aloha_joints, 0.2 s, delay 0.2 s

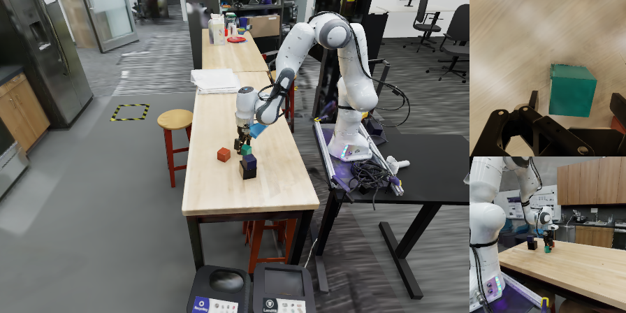R joints 7 19 -2 -136 0 158 36, 506 46 27, 1 0 -100, 51 86 0, 88. Camera 492 1149 873, 4 -78 -63, -100 -6 0
[0.119, 0.331, -0.029, -2.369, -0.005, 2.751, 0.620, 1.00]

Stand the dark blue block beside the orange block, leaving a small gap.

[0.216, 0.144, -0.032, -2.388, -0.020, 2.573, 0.908, 1.00]
